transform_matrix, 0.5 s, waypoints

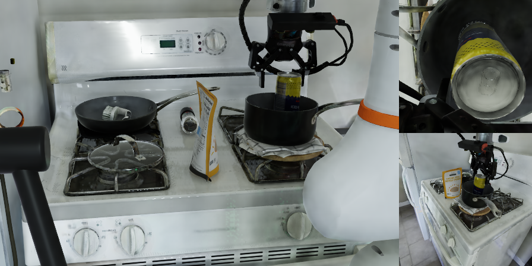R 569 -44 169, 0 0 -100, 6 100 0, 84. Camera -509 361 494, 92 -18 -36, -20 -98 0
matrix: -0.998 0.058 -0.004 0.569 0.058 0.998 0.003 -0.044 0.004 0.002 -1.000 0.169; gripper: 0.084

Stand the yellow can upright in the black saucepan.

matrix: -0.998 0.060 -0.002 0.568 0.060 0.998 0.002 -0.044 0.002 0.002 -1.000 0.247
